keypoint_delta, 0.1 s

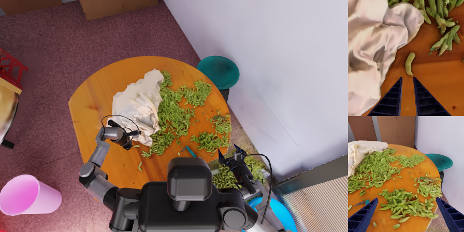R 350 1184 432, -28 25 93, 96 -1 29, 103. L -264 1355 515, 32 94 12, 34 1 -94, 22. Camera 1408, 2 88 48, 100 -2 0

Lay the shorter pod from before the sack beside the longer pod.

L503511502497501502501501494
